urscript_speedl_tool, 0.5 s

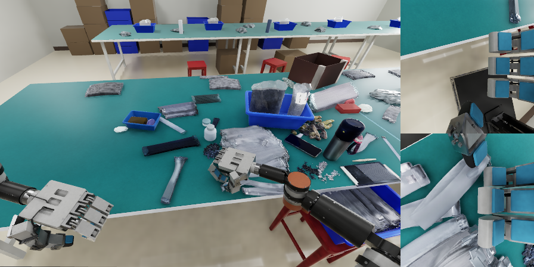R 104 646 417, 9 100 -2, 43 -6 -90, 0, tips -97 -74 130, -85 -89 119, -50 -86 89, -26 -102 85. L -348 571 185, 3 100 4, 95 -4 31, 18, tips -99 70 133, -89 99 125, -63 115 123, -35 126 115. Base. Head 0 41. Camera 652, 0 66 75, 100 -1 0

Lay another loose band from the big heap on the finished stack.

speedl(in_tool([0.004, 0.000, -0.018, 0.00, 0.00, 0.00]), a=5) # right
rq_move(255) # right
set_thumb([0.000, 0.000, 0.000]) # right
set_index([0.000, 0.000, 0.000]) # right
set_middle([0.000, 0.000, 0.000]) # right
set_ring([0.000, 0.000, 0.000]) # right
speedl(in_tool([0.000, 0.000, 0.000, 0.00, 0.00, 0.00]), a=5) # left
rq_move(222) # left
set_thumb([0.000, 0.000, 0.000]) # left
set_index([0.000, 0.000, 0.000]) # left
set_middle([0.000, 0.000, 0.000]) # left
set_ring([0.000, 0.000, 0.000]) # left
set_base([0.000, 0.000, 0.000])
set_head([0.00, 0.00])
